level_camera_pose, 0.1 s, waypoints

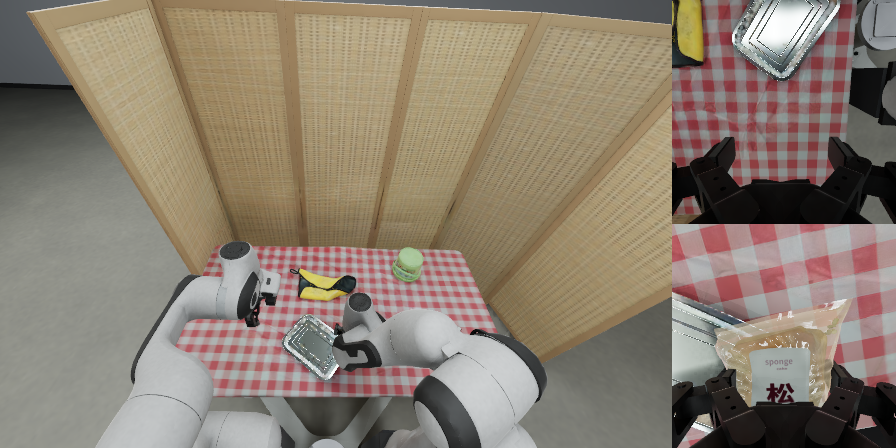R 98 1037 378, 0 100 2, 97 1 -23, 74. L -225 811 387, 0 100 2, -2 2 -100, 85. Camera 1127, 3 71 70, 100 -4 0
R524759345500600502597501477074 L444703347500600502498502400085

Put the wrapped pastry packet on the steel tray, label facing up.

R501761346500600500597500476074
